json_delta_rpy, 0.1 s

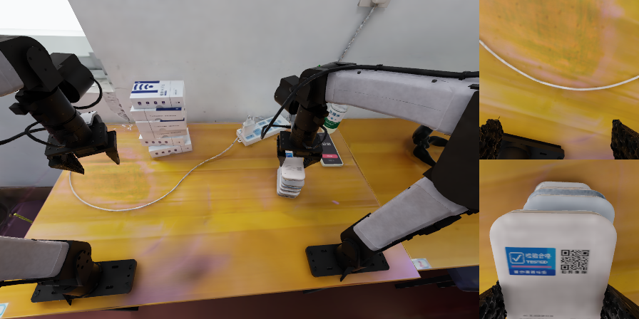R 234 -201 114, -5 -2 -100, -19 -98 3, 63. L 217 290 161, -1 -1 -100, 31 -95 1, 76. Camera -90 2 553, 62 -10 -78, -8 -99 6

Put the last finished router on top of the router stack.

{"right": {"position": {"x": -0.1, "y": -1.6, "z": -2.4}, "rotation": {"roll": 0.0, "pitch": -0.1, "yaw": -0.4}, "grip": 0.56}}
